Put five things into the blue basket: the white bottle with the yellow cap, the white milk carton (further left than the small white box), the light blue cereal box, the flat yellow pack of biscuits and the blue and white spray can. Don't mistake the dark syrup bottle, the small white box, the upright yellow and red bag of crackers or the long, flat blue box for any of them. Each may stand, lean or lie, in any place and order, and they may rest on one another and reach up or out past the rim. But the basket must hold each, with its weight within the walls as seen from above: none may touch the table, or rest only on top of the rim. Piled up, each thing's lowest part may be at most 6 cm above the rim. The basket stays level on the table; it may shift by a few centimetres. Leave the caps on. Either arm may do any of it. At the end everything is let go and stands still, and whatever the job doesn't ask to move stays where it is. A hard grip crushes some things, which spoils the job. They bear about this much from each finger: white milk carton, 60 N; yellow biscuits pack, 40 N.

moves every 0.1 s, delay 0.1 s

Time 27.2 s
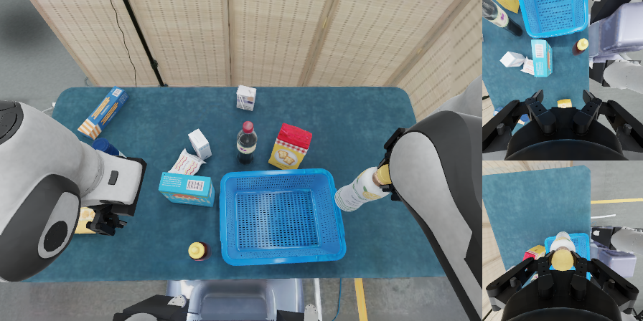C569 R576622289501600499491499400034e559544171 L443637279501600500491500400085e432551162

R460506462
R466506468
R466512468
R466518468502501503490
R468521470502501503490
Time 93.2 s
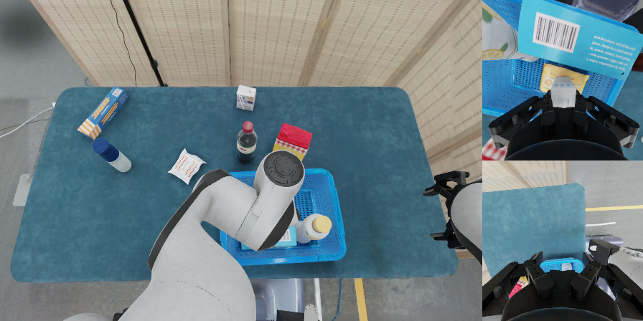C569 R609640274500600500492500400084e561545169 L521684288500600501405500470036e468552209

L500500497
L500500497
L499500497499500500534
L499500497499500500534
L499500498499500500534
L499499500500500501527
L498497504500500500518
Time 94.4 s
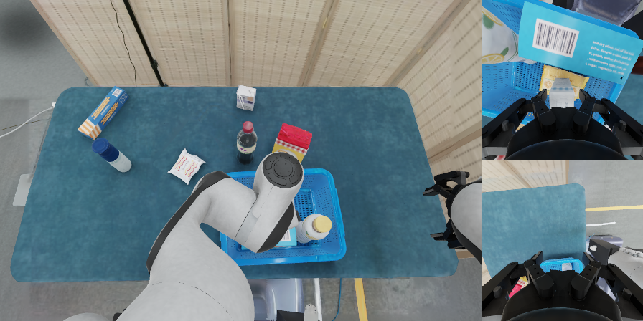C569 R609640274500600500492500400084e561545169 L521684286501600500405501469070e468551209

hold
hold
hold
hold
L501489500
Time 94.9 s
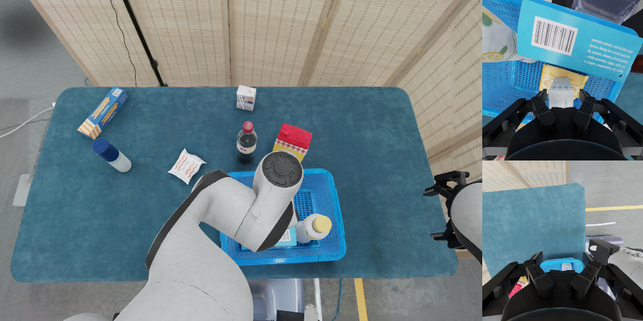C569 R609640274500600500492500400084e561545169 L521684287501600500405501470070e467551209

L501478500
L501463499
L501452496498498500500
L487448499497496499515
L474447503496495498515
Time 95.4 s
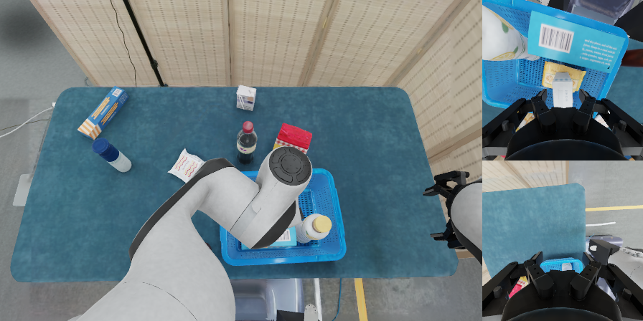C569 R609640274500600500492500400084e561545169 L521677289499600503404500473070e462549209

L461460505496495497512
L455471506495495497500
L453481505496495497500e436499510
L467491500496496497500
L467495500497497498500
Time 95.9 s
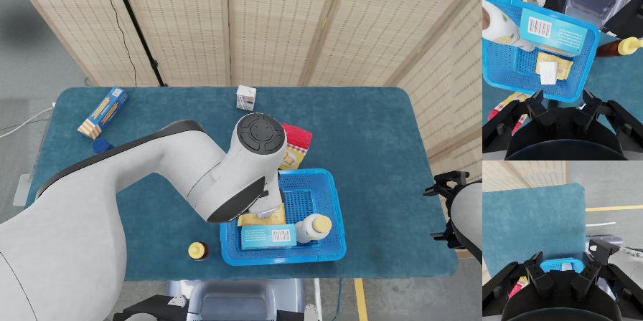C569 R609640274500600500492500400084e561545169 L507662295499600502405500470085e436546215

L466496501
L460497505
L469496503
L466496504498499499500
L463497506
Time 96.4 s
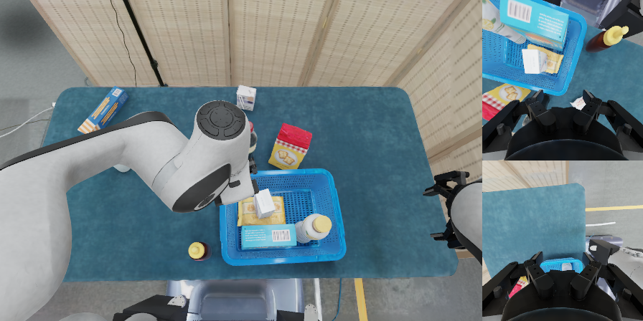C569 R609640274500600500492500400084e561545169 L494661298500600501405500468085e426546215

L456498508499499500500
L466498505
L464498505
L463498506
L457498509498499499500
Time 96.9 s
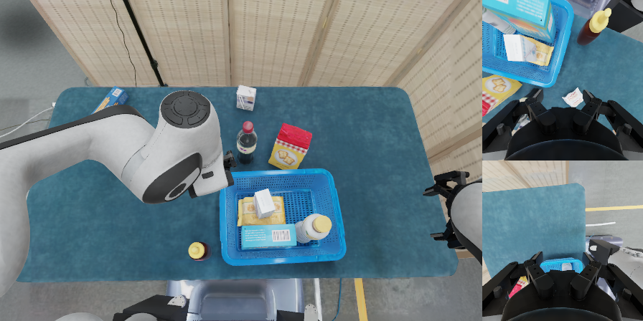C569 R609640274500600500492500400084e561545169 L481661302499600502406500467085e419547214

L466498506
L464497507
L463497508e487502492
L457497510e488502491
L466497507499499500500
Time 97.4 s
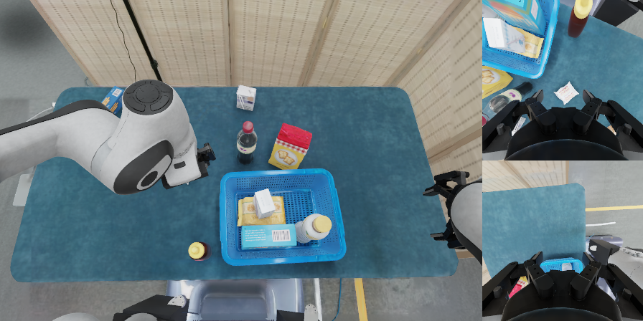C569 R609640274500600500492500400084e561545169 L468661307500600501406501466085e413548213

L464497509
L462496510
L457496513
L466495511
L464494511499499500500
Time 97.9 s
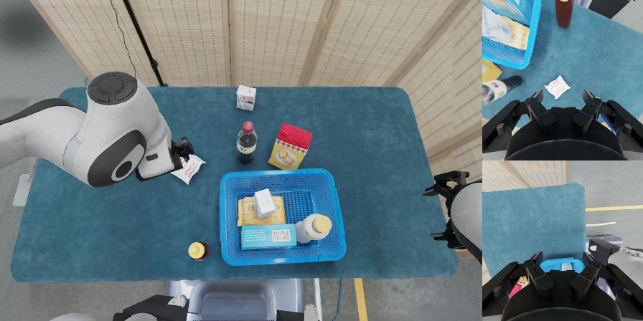C569 R609640274500600500492500400084e561545169 L454662311500600501406501465085e411549211

L462494512
L456494514499498501500
L465494511
L463494512
L461494513
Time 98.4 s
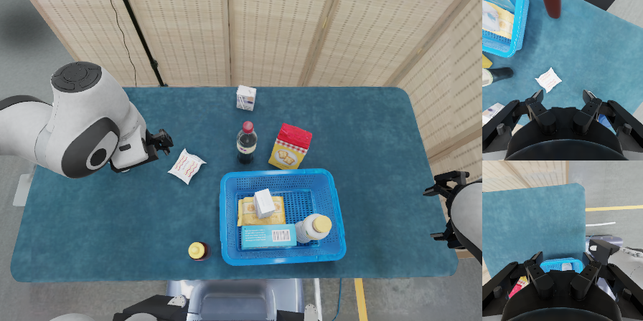C569 R609640274500600500492500400084e561545169 L441661315501600501407501463085e408549211

L455494515
L465494512
L465494513
L464495514499499502500
L459495516e507499509
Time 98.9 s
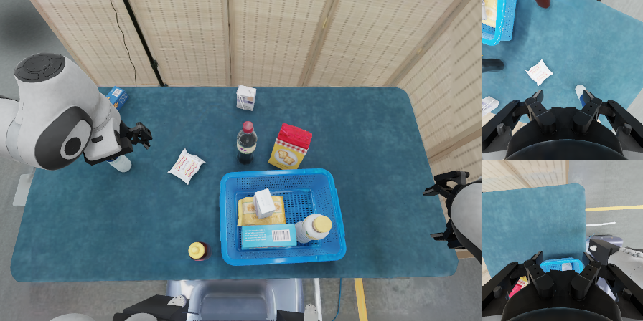C569 R609640274500600500492500400084e561545169 L427661319502600501407502463085e406550211

L468494513e509498508
L467493513
L469493513
L469493513498499502500
L471493512
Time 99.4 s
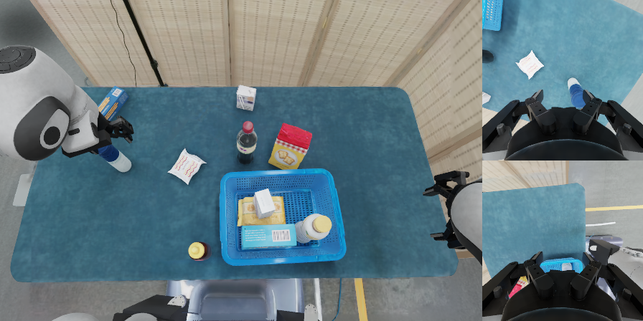C569 R609640274500600500492500400084e561545169 L414661324501600501407502462085e405551213

L478492509
L482492508
L485492507
L487492506
L488493506499499500500
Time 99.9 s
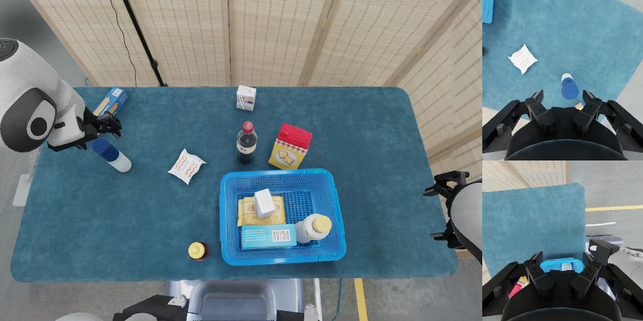C569 R609640274500600500492500400084e561545169 L406661327500600501408501462085e404552216

L488493505
L489494505
L489494505
L492494505
L495494505
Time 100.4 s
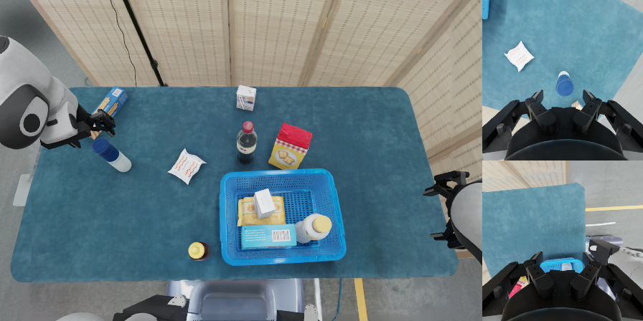C569 R609640274500600500492500400084e561545169 L403661328500600501408500461085e403553216

L497494504
L499494503
L499495503
L499495503
L499495503
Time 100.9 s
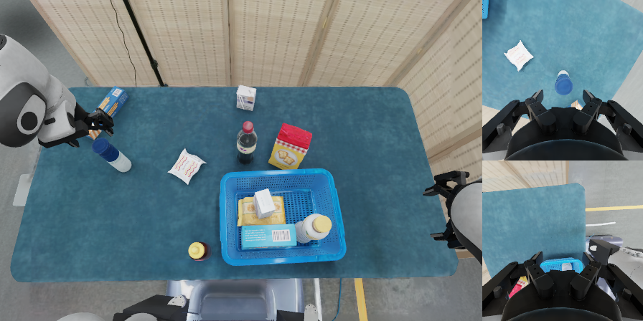C569 R609640274500600500492500400084e561545169 L402661328500600500408500461085e402553217

L499497502
hold
hold
hold
hold
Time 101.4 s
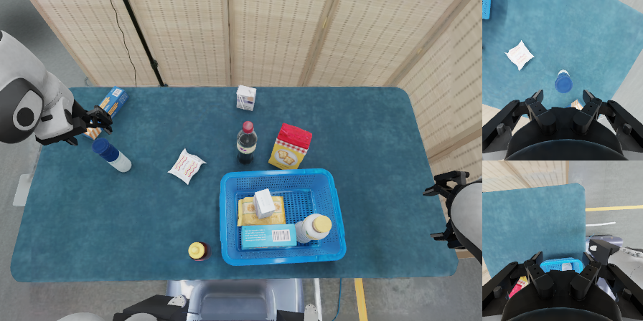C569 R609640274500600500492500400084e561545169 L401659329501600500408501461085e402554217

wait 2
L500508499
L499516499
L500528499
L501537499
L503543501
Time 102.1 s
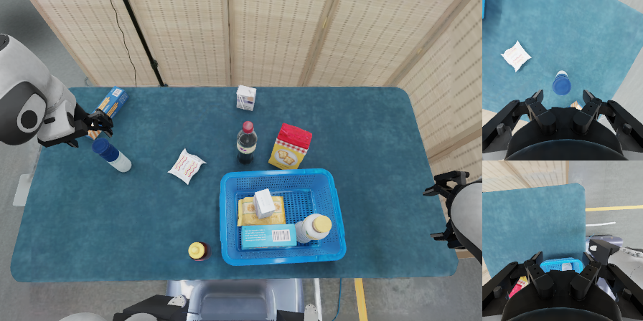C569 R609640274500600500492500400084e561545169 L400662328500600498407499462085e401554218

L505545501502497499500
L506541502503497499500
L506536503503497499500
L505527504503497499500e486512508
L504519504503497499500e489510506
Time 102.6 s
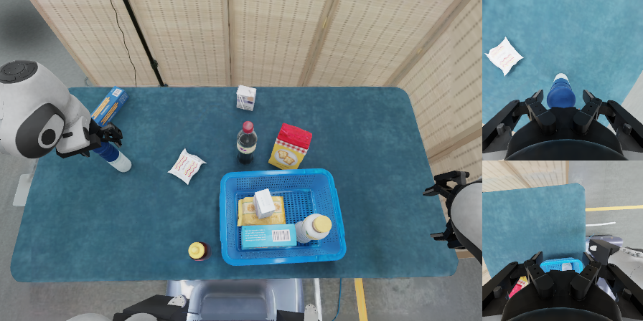C569 R609640274500600500492500400084e561545169 L400677327499600497407498463085e395559224

L503510505504497499460
L502504505504497499460
L502501505504497500460
L501499504503497500460
L502499504503497500460
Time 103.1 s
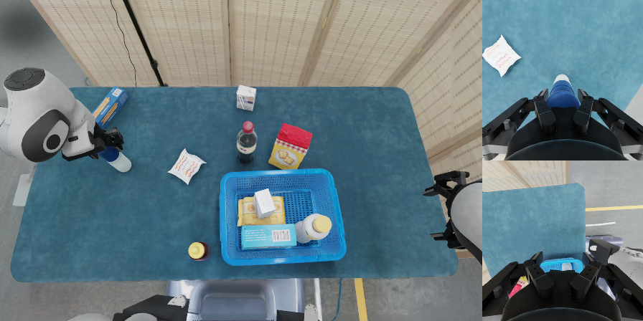C569 R609640274500600500492500400084e561545169 L401682327500600497407499463060e392562225

L501499504503497500460
L501499503503497500460
L501499501502498500460
L500500500501499500460
hold
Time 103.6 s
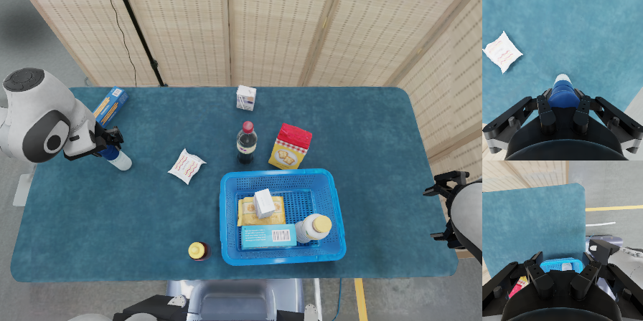C569 R609640274500600500492500400084e561545169 L401682329501600500408500461049e392562225

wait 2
L500500498
L499492498
L499484498
L499469498
L499454498
L499446497
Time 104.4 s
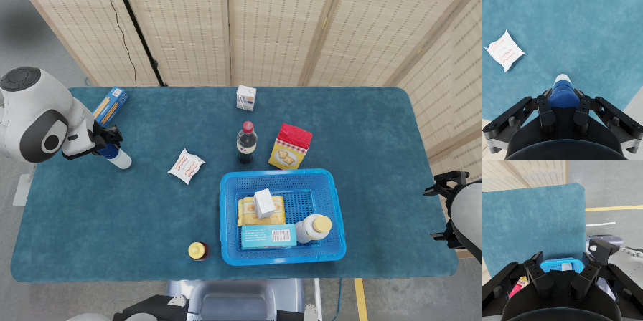C569 R609640274500600500492500400084e561545169 L401679329501600502408502460049e392561224

L498442494497501502490
L498457494497502502490
L498471494496502501490e513490491
L499483495496502500490e506495496
L500489495496502499490
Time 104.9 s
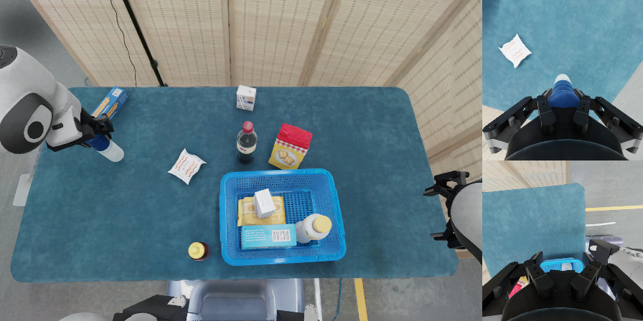C569 R609640274500600500492500400084e561545169 L401666329499600503409500459049e398556218

L501491496497502498490
L501490497497502498490
L501491499498502499490
L500493500
L500495501
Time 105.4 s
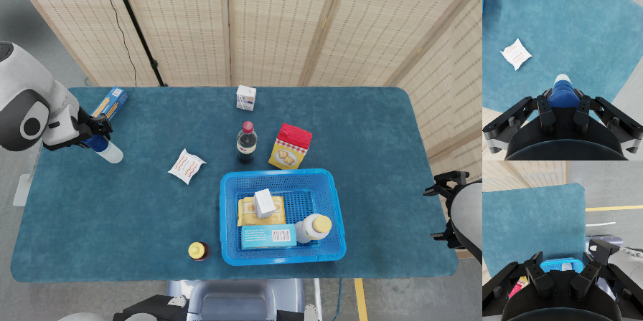C569 R609640274500600500492500400084e561545169 L401665328500600501408500460049e398555217

hold
hold
hold
hold
L503488498
L506475498
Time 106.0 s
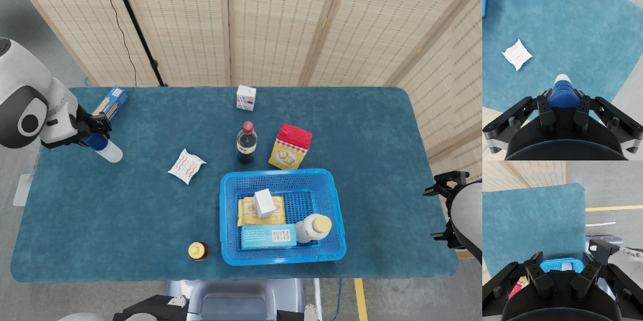C569 R609640274500600500492500400084e561545169 L401663329500600500408501461049e399555217

L522463494500501500490
L536456491
L544464489
L545476487499501503490
L544488486499500503490
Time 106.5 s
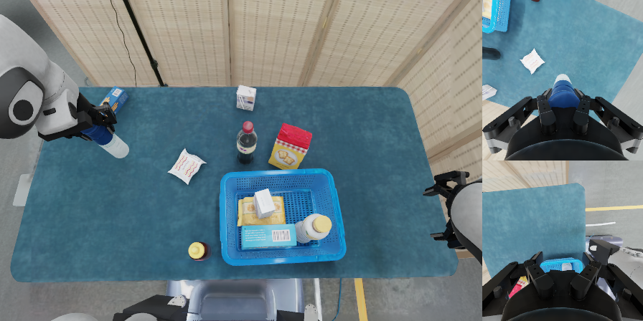C569 R609640274500600500492500400084e561545169 L413649327503600501407503463049e404551212

L530496488
L530498489
L532497490501497500490
L538496489501497500490
L531496492501497499490
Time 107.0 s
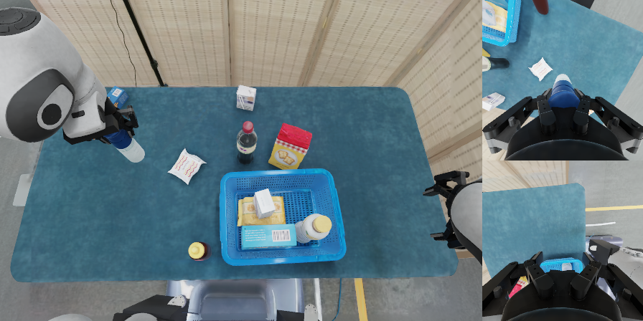C569 R609640274500600500492500400084e561545169 L427646323499600499406499466049e409549210

L534496492501497499490
L536495491502497498490
L542495490502497498490
L534495492502498498490
L536495491501498498490
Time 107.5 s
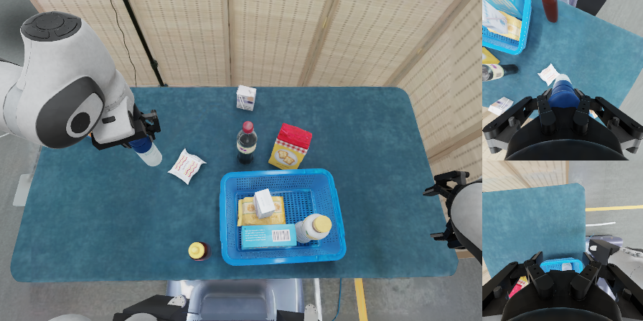C569 R609640274500600500492500400084e561545169 L441645319498600499406498466049e411548209

L538494491501498498490
L544494490501497498490
L537494493502497498490
L539494492502498498490
L540494492501498498490
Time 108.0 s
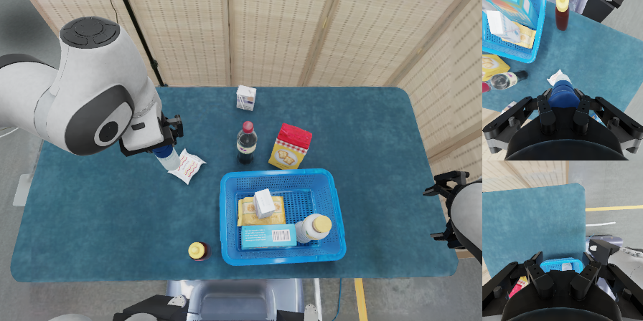C569 R609640274500600500492500400084e561545169 L455644316499600499406498467049e413548209

L545494491501498498490e511497502
L536495494501497499490e510498502
L537495494502497500490
L539495495502497500490
L544493495502498499490
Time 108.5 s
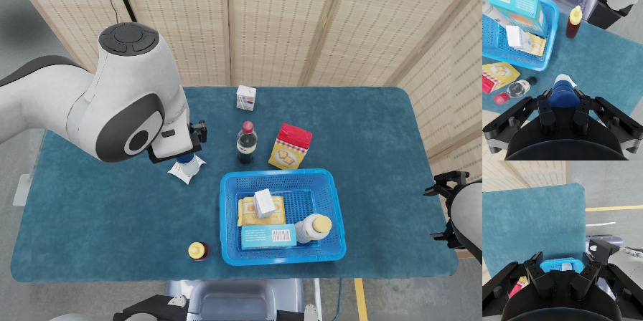C569 R609640274500600500492500400084e561545169 L469643312500600498405499468049e417547210

L536493498502498499490
L538492499502498499490
L540491500503497500490
L545489499503497499490
L537490501503497500490
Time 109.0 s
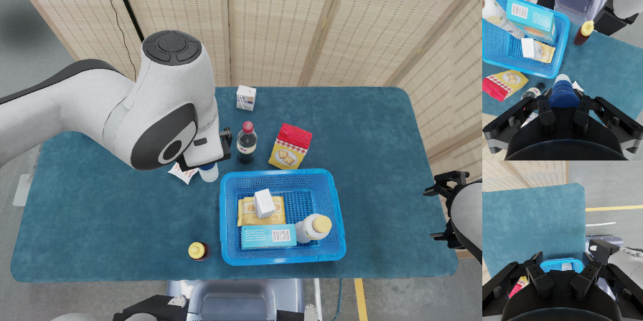C569 R609640274500600500492500400084e561545169 L482642308500600497405499469048e421546211

L539490501503497500490
L541490500503497500490
L546489499503497499490
L537490501503497500490
L539490501503497500490
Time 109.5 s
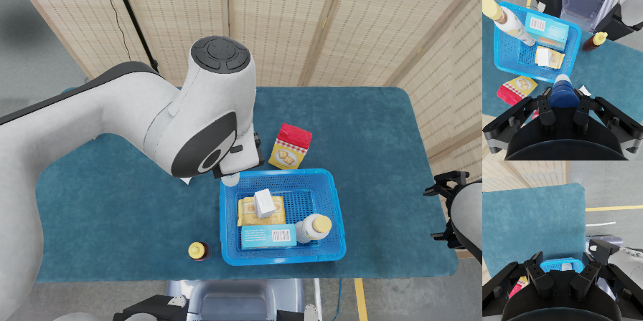C569 R609640274500600500492500400084e561545169 L496641304500600497405499469048e428545212

L540489501503497500490
L545488499503498500490
L537489501503498500490
L539489500503497500490
L540489500502497500490
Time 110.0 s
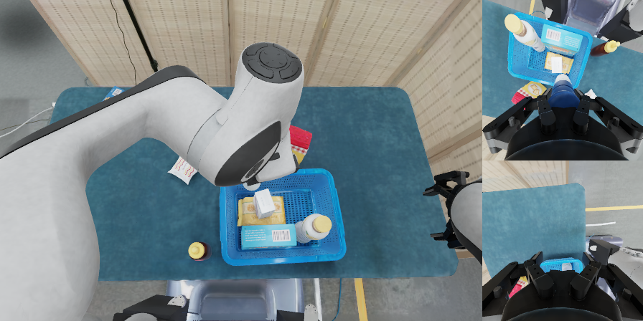C569 R609640274500600500492500400084e561545169 L511640301500600498404500471048e438545213

L545487499502497500490
L536488501502497500490
L538490501503497501490
L540492500503497501490
L545492498502497500490
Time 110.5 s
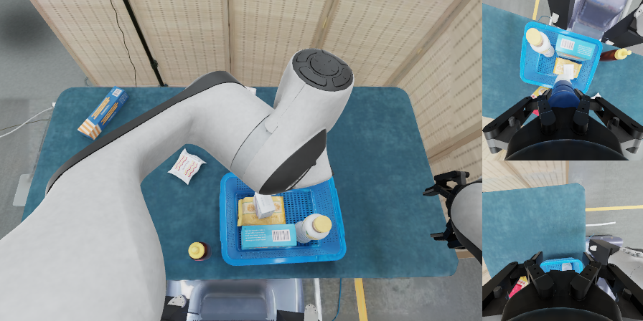C569 R609640274500600500492500400084e561545169 L526639298500600498404500471048e449546212

L537492500502497500490
L538497501503497501490
L539501501503498501490
L542505500503498500490e532511502
L542513500503498500490e533513503
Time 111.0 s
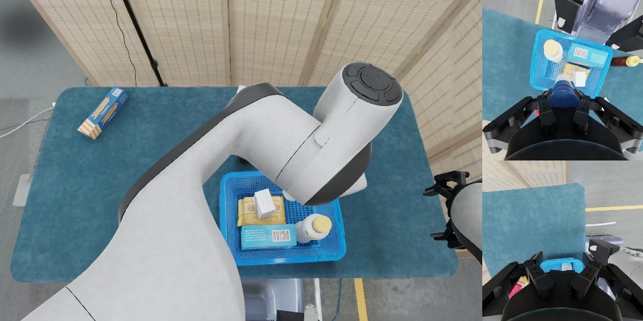C569 R609640274500600500492500400084e561545169 L540641294500600497404499472048e460549211

L539519502503497500490
L531527507503496499490
L526532511504496499490
L519535513505496498490
L514536514505497498490
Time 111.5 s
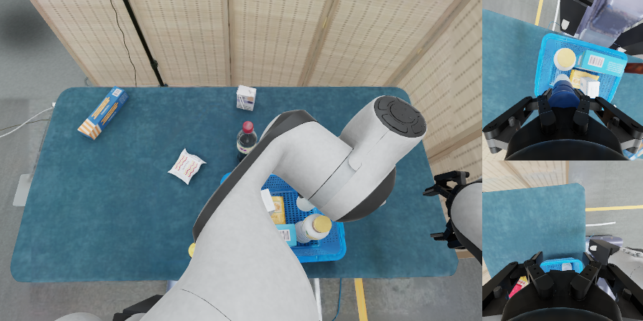C569 R609640274500600500492500400084e561545169 L551654290498600496404497472048e472554212

L510537514504498497490
L506535512504498497490
L504523511504499497490
L504518510504499496490
L506513510504500496490
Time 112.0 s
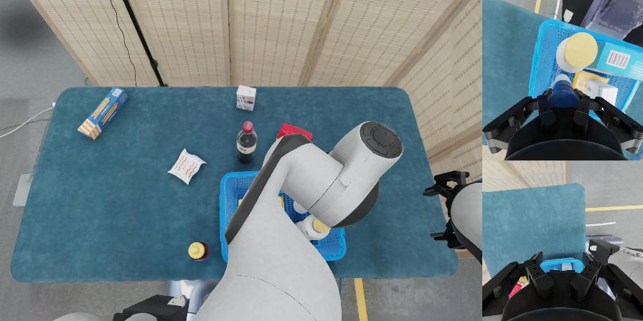C569 R609640274500600500492500400084e561545169 L553670292496600497405496470048e480559213

L506511509504500496490
L505509509504500496490
L505504509503500496490e498500505
L505502509503500496490e497499505
L505499509503500496490
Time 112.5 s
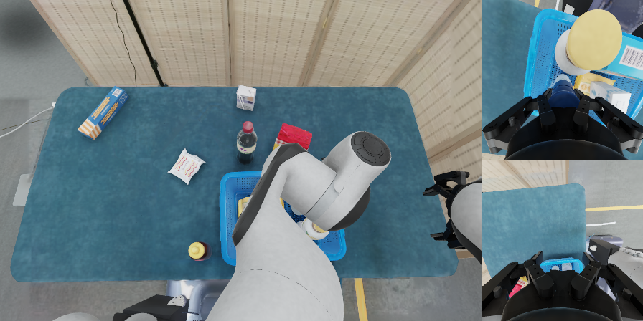C569 R609640274500600500492500400084e561545169 L553678291497600497405496470048e483562214

L505498510504500496490
L506499509504500496490
L506500508504500496490
L506500508504499496490
L506497509504499496490
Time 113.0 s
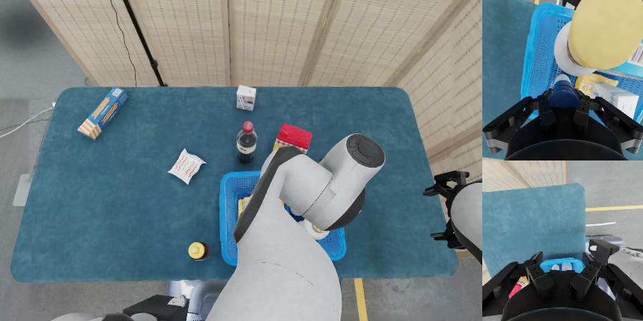C569 R609640274500600500492500400084e561545169 L553681292497600496405496470048e484563215

L506496509504499496490
L506496508504500496490
L506496508504500496490
L506496508504500497490
L504496507504500497490
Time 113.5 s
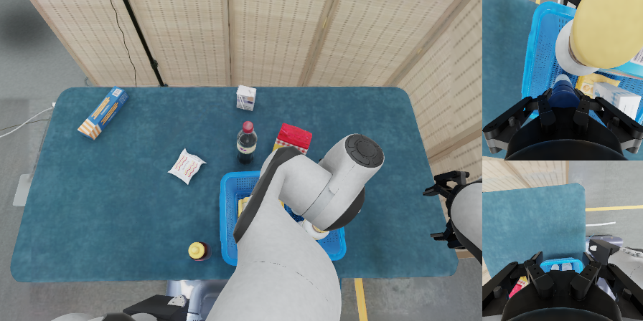C569 R609640274500600500492500400084e561545169 L553681292498600497405497470048e484563215

L504496507503500497490
L502496505502500498490
L501496502
L501496502
L501496502
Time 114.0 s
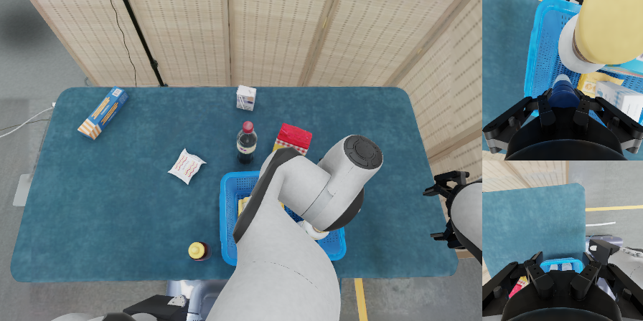C569 R609640274500600500492500400084e561545169 L554681294500600499405499470048e484563215

L500496501
L500496500
L500496499
L500496499
L500496499500500500537
